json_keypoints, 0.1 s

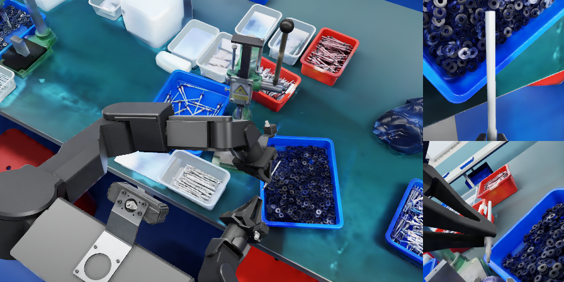R 366 -109 168, 100 -3 1, -2 -82 -58, 13. L 434 -103 176, -2 -54 -84, -3 -84 54, 6. Camera -81 -236 1137, 47 27 -84, 50 -86 0
{"right": {"points": [245.7, -105.1, 166.3, 366.0, -95.4, 177.1, 365.4, -122.4, 158.0]}, "left": {"points": [435.8, -38.4, 276.7, 433.5, -113.8, 182.5, 434.3, -92.0, 168.6]}}

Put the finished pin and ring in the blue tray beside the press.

{"right": {"points": [255.5, -103.9, 169.3, 375.6, -99.0, 175.4, 375.2, -115.3, 163.8]}, "left": {"points": [435.9, -38.1, 276.7, 433.8, -111.1, 180.9, 434.4, -94.3, 170.2]}}
